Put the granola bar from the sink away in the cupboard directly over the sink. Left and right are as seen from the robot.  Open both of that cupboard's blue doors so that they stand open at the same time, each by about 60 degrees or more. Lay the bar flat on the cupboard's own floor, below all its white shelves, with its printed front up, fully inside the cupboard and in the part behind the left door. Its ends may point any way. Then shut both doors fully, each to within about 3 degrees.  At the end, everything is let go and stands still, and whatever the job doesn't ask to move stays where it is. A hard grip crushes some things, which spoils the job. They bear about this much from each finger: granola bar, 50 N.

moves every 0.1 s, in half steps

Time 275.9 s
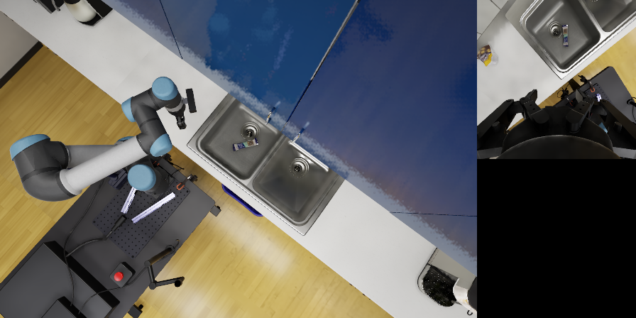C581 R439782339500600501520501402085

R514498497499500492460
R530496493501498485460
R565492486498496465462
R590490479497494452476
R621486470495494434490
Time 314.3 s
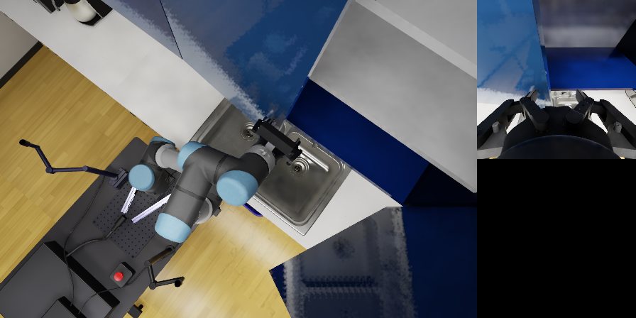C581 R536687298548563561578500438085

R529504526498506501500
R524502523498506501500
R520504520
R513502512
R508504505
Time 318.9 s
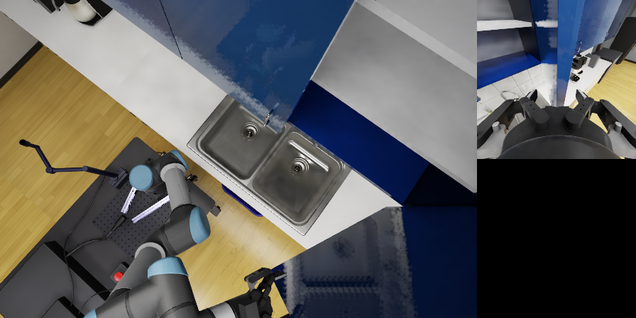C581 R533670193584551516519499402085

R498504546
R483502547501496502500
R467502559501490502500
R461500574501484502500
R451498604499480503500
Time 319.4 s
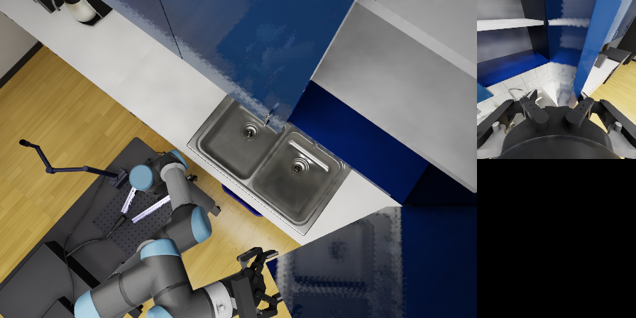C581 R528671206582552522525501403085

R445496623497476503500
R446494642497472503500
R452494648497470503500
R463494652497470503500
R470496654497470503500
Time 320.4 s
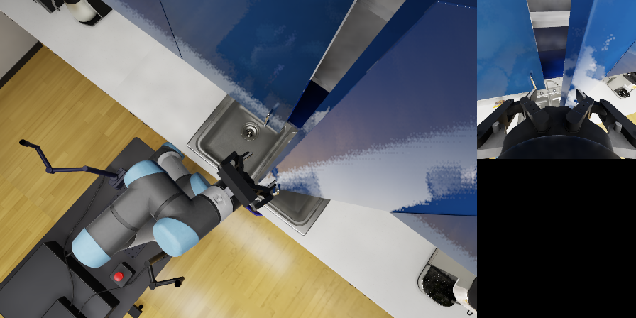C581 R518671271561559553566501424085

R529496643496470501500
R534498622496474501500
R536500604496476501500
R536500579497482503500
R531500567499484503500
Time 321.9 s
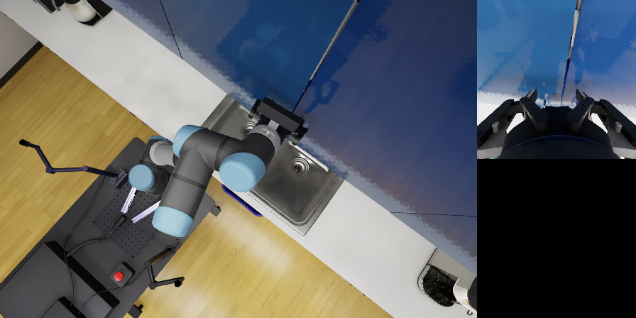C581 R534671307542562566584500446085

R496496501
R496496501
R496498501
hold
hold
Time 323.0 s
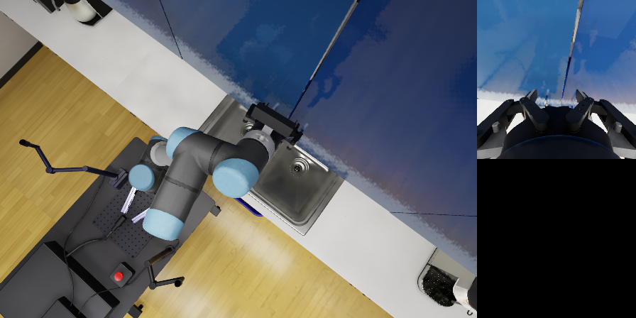C581 R529672302542563566584500446085

R448518428
R449520427
R462516444
R473510461
R488502485
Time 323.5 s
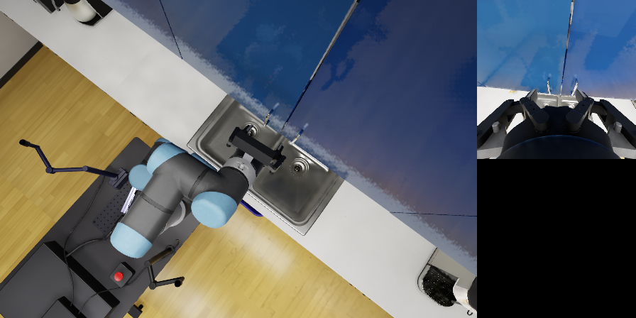C581 R520675289542563566584500446085

R493498494
hold
hold
hold
hold
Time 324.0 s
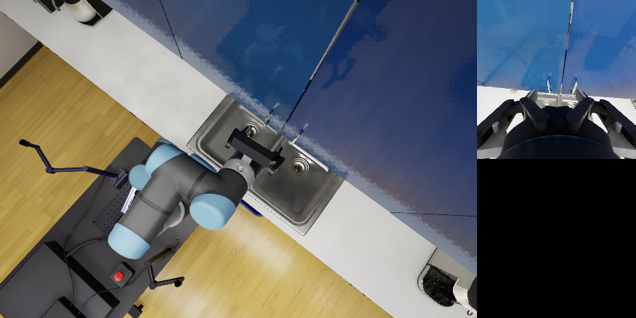C581 R520675289542563566584500446085

hold
hold
hold
hold
hold
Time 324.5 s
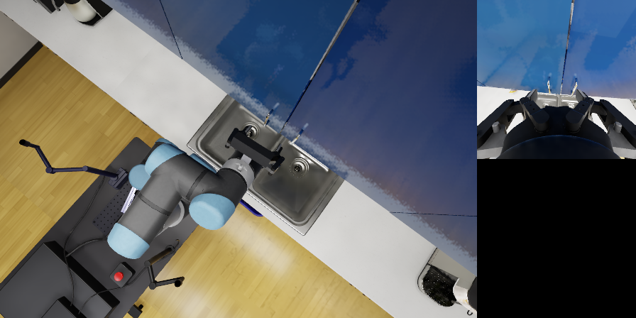C581 R520675289542562566584500446085

hold
hold
hold
hold
hold
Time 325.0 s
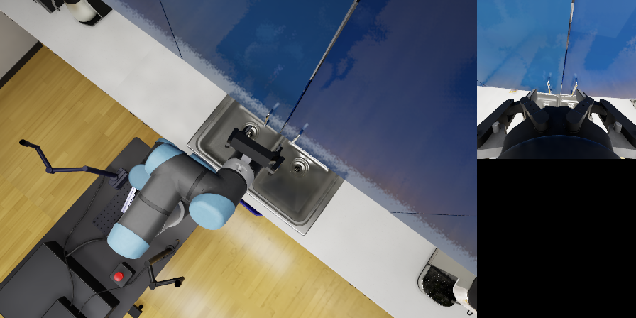C581 R520675289542562566584500446085

done
